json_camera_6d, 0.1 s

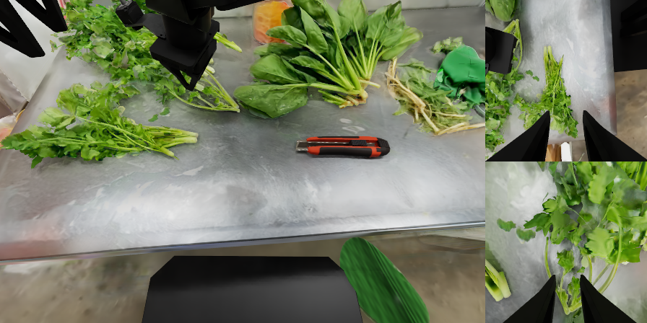R -93 -151 397, -12 37 92, 36 -85 39, 26. L -172 -111 181, 17 51 85, -10 86 -50, 35. Base. Camera 318, 0 -50 -86
{"right": {"position": [-0.093, -0.151, 0.397], "rotation": [-0.925, -0.379, 0.027, 0.360, -0.849, 0.386], "gripper": 0.026}, "left": {"position": [-0.172, -0.111, 0.181], "rotation": [0.981, 0.001, -0.195, -0.099, 0.863, -0.496], "gripper": 0.035}, "base": [0.000, 0.000, 0.000]}

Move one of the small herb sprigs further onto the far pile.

{"right": {"position": [-0.094, -0.150, 0.399], "rotation": [-0.923, -0.384, 0.028, 0.364, -0.846, 0.389], "gripper": 0.026}, "left": {"position": [-0.172, -0.111, 0.181], "rotation": [0.981, 0.002, -0.194, -0.100, 0.863, -0.496], "gripper": 0.036}, "base": [0.000, 0.000, 0.000]}
